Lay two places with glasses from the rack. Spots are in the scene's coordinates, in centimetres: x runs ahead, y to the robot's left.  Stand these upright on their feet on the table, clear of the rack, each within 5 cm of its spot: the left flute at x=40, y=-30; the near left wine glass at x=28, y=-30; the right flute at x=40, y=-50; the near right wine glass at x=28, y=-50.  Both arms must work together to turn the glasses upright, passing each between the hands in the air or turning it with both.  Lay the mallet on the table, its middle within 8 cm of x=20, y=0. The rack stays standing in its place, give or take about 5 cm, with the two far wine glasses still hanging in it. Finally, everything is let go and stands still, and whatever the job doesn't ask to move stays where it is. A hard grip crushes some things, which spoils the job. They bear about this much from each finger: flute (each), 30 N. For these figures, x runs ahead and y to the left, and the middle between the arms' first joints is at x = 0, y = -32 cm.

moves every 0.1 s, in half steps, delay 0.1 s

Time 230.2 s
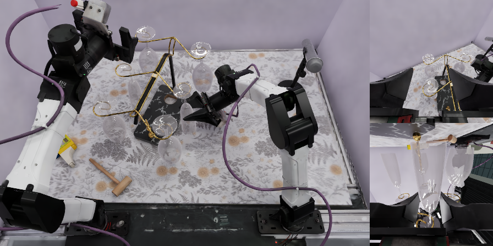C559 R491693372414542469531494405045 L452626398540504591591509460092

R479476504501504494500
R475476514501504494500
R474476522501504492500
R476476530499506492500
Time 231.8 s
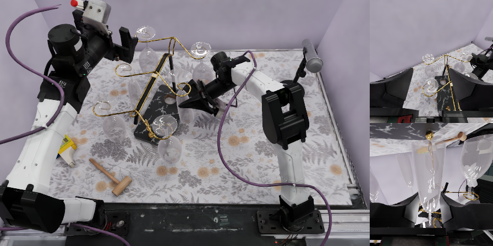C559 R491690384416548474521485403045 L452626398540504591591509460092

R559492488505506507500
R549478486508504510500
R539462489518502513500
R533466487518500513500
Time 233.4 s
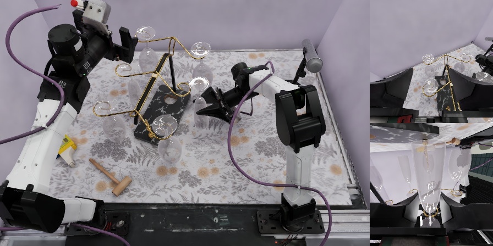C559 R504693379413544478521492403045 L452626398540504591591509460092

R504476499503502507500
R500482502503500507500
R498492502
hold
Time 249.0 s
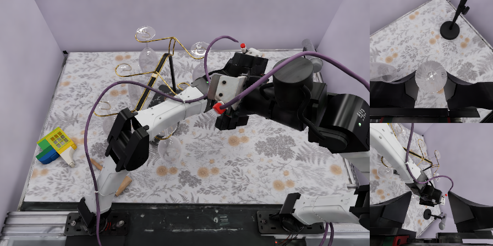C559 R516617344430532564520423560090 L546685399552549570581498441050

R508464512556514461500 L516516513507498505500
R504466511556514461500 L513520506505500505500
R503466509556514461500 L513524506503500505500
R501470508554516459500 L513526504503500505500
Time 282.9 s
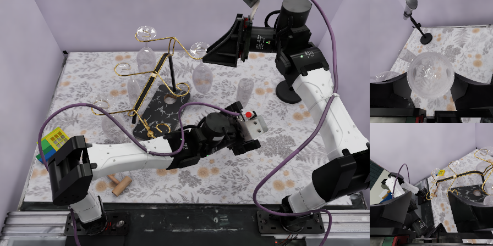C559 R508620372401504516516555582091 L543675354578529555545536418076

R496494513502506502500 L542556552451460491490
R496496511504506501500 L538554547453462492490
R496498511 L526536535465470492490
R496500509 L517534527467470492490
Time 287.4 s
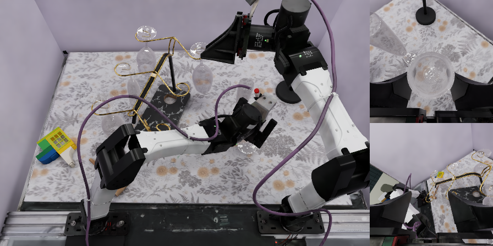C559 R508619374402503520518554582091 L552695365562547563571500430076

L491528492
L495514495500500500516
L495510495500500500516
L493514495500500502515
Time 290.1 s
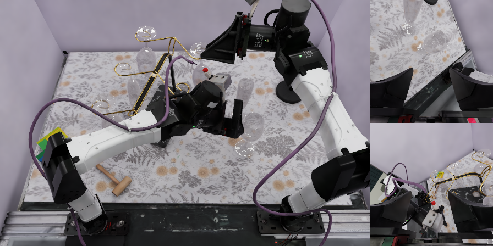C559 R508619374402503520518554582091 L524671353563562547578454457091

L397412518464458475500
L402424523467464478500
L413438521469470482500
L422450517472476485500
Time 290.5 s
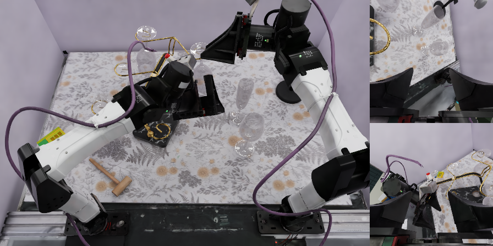C559 R508619374402503520518554582091 L507659359557561555579442482091

L451468503475486490500
L451470503477488490500
L446466507478488488500
L432458518476484486500
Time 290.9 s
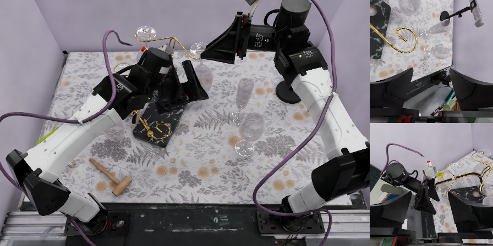C559 R508619374402503520518554582091 L499656363554564555579438495091

L445462513482486487500
L448464509482488487500
L448470507478490486500
L436466515476488486500
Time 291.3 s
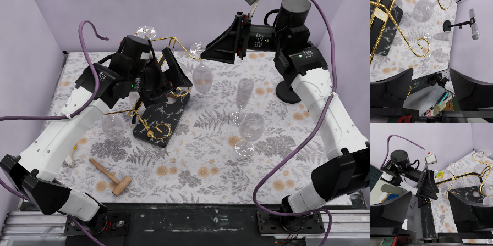C559 R508619374402503520518554582091 L489652368550566556576435508091

L449470513480490486500
L453482514478492488500
L457496515472492487500
L445496525468490484500
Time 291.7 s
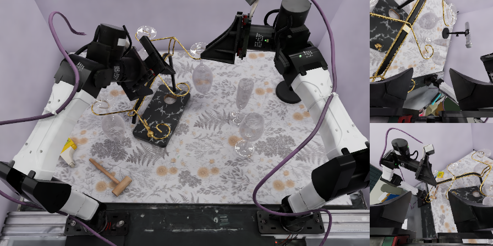C559 R508619374402503520518554582091 L478646373548566558571432519091

L456496521474492485500
L458500519475494483500
L458500517473494481500
L446496527471490479500
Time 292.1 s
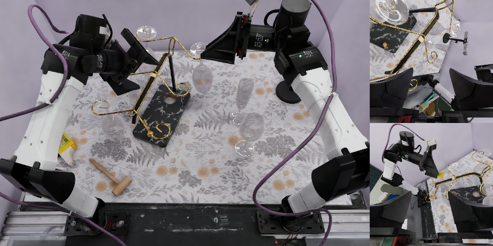C559 R508619374402503520518554582091 L467645378546569556564430533091

L457498523477492482500
L460504521475494479500
L460508519474496475500
L448506529473492471500
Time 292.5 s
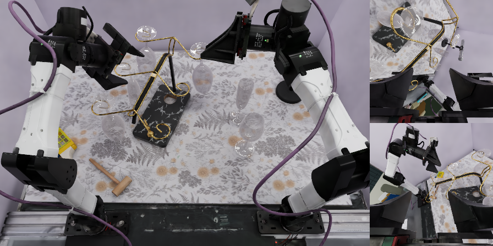C559 R508619374402503520518554582091 L457645383545570555557430543091

L459508523476494475500
L464514520474496475500
L466516520475496471500
L461516526475494469500
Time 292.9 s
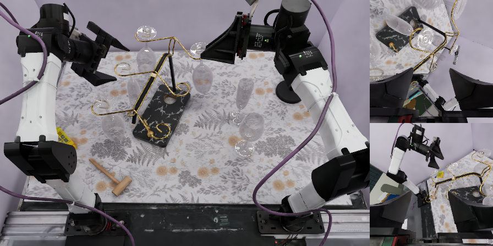C559 R508619374402503520518554582091 L447647389546572552547430554091

L448530531470492464500
L451538534466492462500
L469532525470496462500
L478540522467496460500
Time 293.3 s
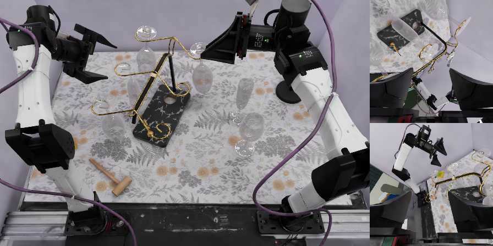C559 R508619374402503520518554582091 L437653395550572548535433565091

L482544519465494455500
L488552520460494452500
L492562521456492450500
L505566515452494449500
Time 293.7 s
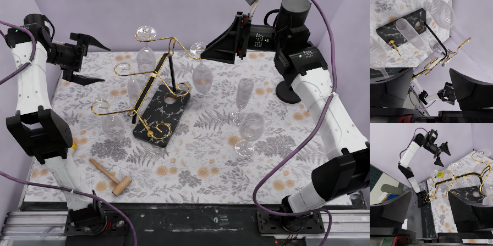C559 R508619374402503520518554582091 L431661400557571540522439576091

L516564511453494447500
L528564501449494446500
L533568498444494447500
L538570492442492449500
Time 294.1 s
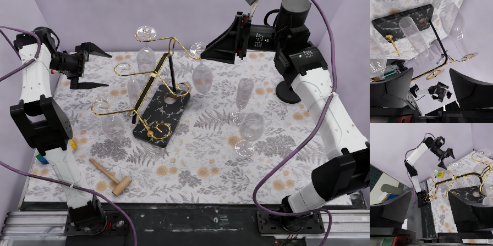C559 R508619374402503520518554582091 L431673402567568529511452587091

L542566491442492449500
L545560488444492451500
L544548490449492456500
L544538492454494459500
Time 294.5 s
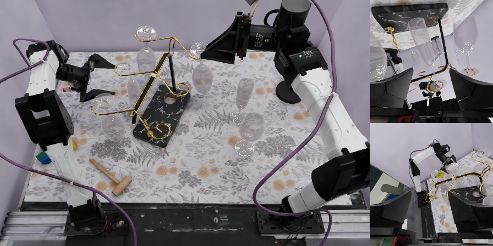C559 R508619374402503520518554582091 L434685402577562517500474597091

L540520491465496467500
L538514492469496470500
L536510490471496470500
L534512490471496470500
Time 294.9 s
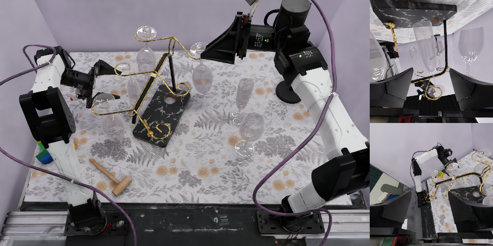C559 R508619374402503520518554582091 L436689401580559512497483599091

L534516492470498472500
L532516493470498472500
L532514493470496474500
L532512489470496474500
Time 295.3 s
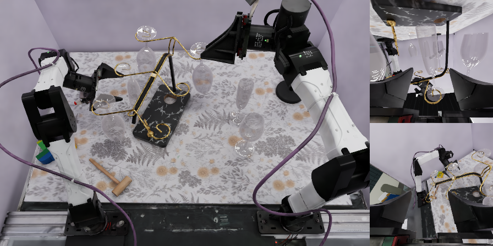C559 R508619374402503520518554582091 L438692400582556509497489599091

L530506489472496475500
L526500492478496478500
L523496496480496478500
L521496496481496478500
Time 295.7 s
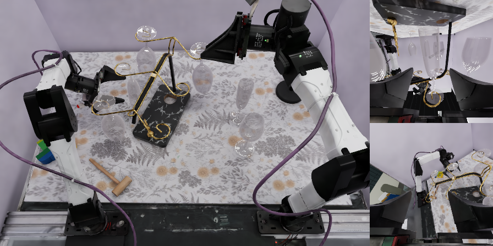C559 R508619374402503520518554582091 L439693400583555507496493600091

L521496496481498478500
L521498496481498480500
L519498495483498483500
L513492494488498486500
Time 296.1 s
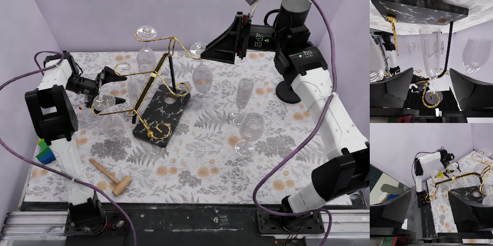C559 R508619374402503520518554582091 L441695400586551505495499600091

L507486497494498491500
L503488496497498495500
L500494498
hold
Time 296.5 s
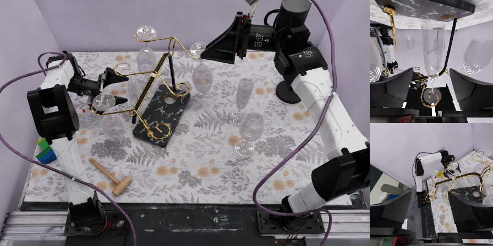C559 R508619374402503520518554582091 L442693399588547504494502600091

hold
hold
L506500501502502502494
L516500501501504504494
L528498503501506506488
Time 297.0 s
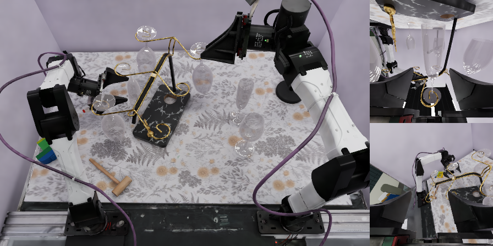C559 R508619374402503520518554582091 L443693399588547504494503600086

L536498504503506507488
L535498506505506509490
L521498508507504507500
L515496509508504510500
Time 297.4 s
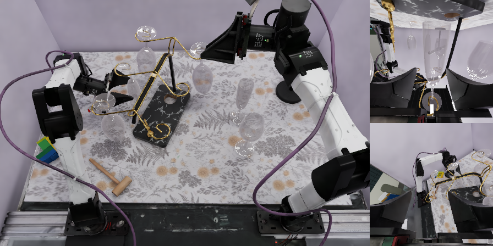C559 R508619374402503520518554582091 L449693399588547499498506600075

L510496510508504510500
L512496510510504510500
L516494511510504510500
L516496513512504510500
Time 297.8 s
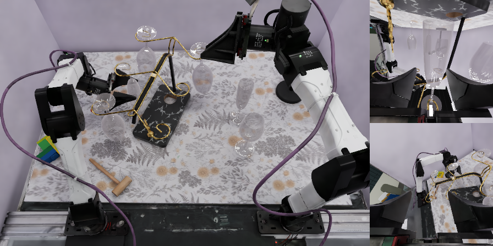C559 R508619374402503520518554582091 L451693399588547498498508600075

L512496512512504510500
L506494513514504511494
L500494512514504511494
L496494513514502511488
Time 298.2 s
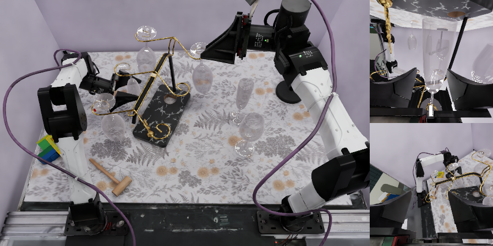C559 R508619374402503520518554582091 L453693399588548497499508600070

L496496511512502510492
L496498509512502510494
L496496509513502508500
L499496508509502506500
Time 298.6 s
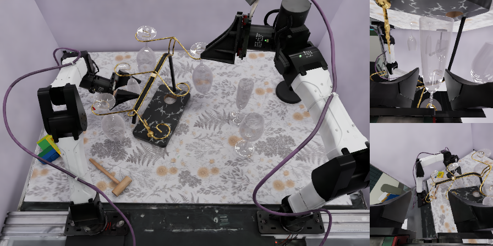C559 R508619374402503520518554582091 L453693400587550497500506600062

L499494504508502503500
L500494500504500503494
L500496498502500500494
L500496498500500500493
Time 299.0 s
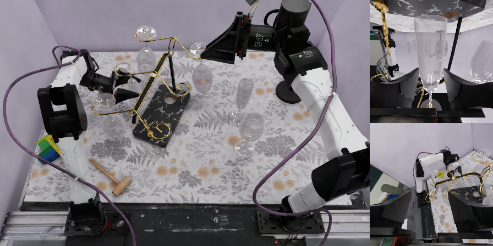C559 R508619374402503520518554582091 L452693401586552499500503600059

L501496496
L501494496
L501496496
L501496496
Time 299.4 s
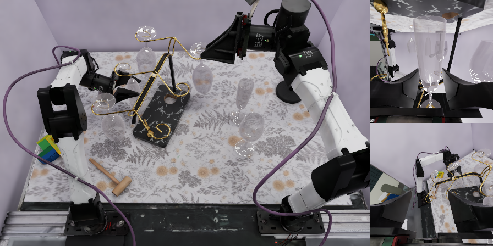C559 R508619374402503520518554582091 L452693401585552499500502600054

L501496496
L501498496498500500494
L501500496498500500494
L501502496498500500495
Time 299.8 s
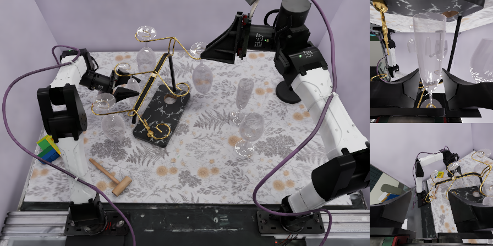C559 R508619374402503520518554582091 L452693401585552499500501600049

hold
hold
hold
L500500500498500500494
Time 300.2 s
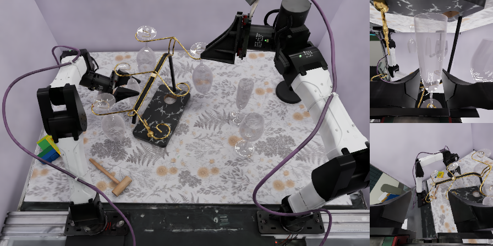C559 R508619374402503520518554582091 L452693401585552499500502600049

L500500500498500500494
L500500500498500500494
hold
hold
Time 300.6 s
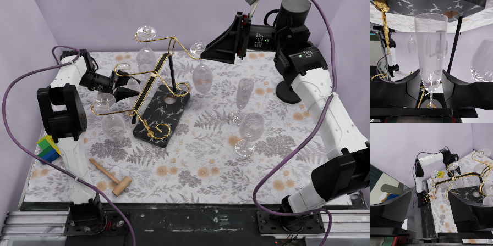C559 R508619374402503520518554582091 L452693400585552499500503600046

hold
L500500502500500500504
hold
hold
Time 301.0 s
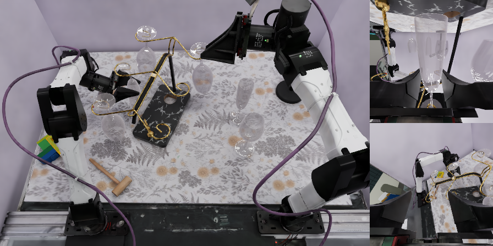C559 R508619374402503520518554582091 L452693400585552498500503600046

hold
hold
hold
hold
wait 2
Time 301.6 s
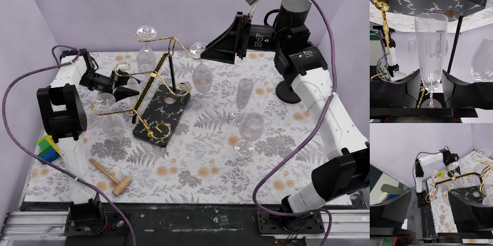C559 R508619374402503520518554582091 L452692400585552499500502600046

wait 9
L502500500500500498500
L504494501501500496500
L506486503503498494500
L508480503504498491500
L501478508504496491500
L494476511504494491500
L487478516504492491500
L480480519504490491500
L473482516502488490500
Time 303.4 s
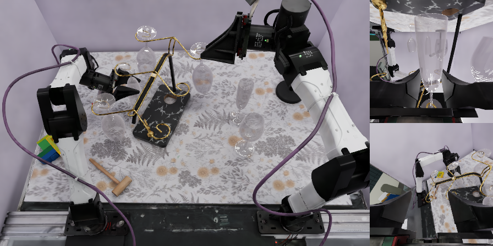C559 R508619374402503520518554582091 L453691401586552500500501600046

L471486513502488490500
L466488510502488490500
L464488508501488492500
L467488500501490492500
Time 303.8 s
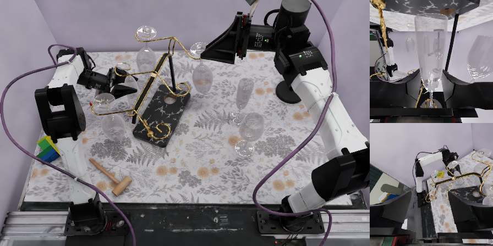C559 R508619374402503520518554582091 L449691402586551502497501600046

L473488493501492492500
L478488484501496492500
L482488476501498492500
L484484473503500492500
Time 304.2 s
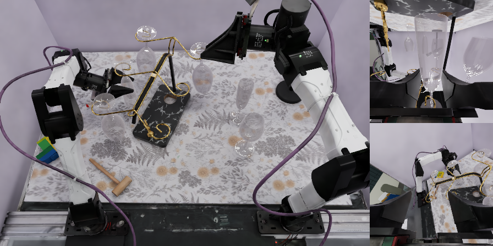C559 R508619374402503520518554582091 L447692402586551503495502600046

L487480469503500492500
L493478468505500495500
L498480467505502495500
L502480468507504495500
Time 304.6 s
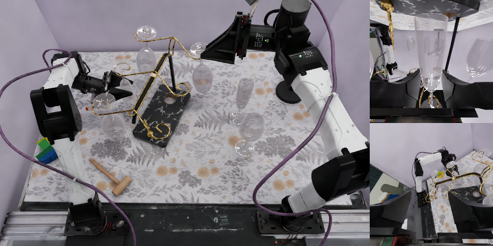C559 R508619374402503520518554582091 L447692398587550501496504600046

L505480470507504497500
L511480473507506497500
L514480476505506497500
L520480479505508497500
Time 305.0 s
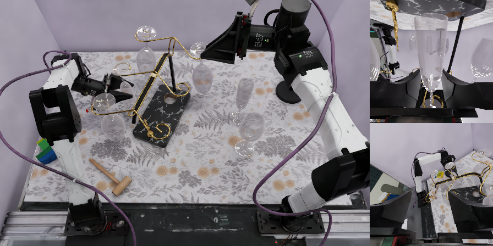C559 R508619374402503520518554582091 L447692396587549501498503600046

L528480481505508497500
L533482484505510497500
L535482488505508497500
L534482494505508497500
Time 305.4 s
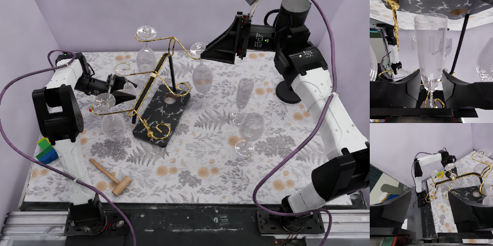C559 R508619374402503520518554582091 L452692395587549496503503600046

L535482500505506497500
L535482508505504497500
L534484514
L530488526
